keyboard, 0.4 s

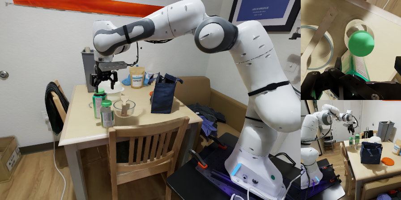R -233 311 756, -5 100 4, -73 0 -68, 87. Camera 537, 3 42 91, 100 -7 0

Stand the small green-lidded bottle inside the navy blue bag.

> a1
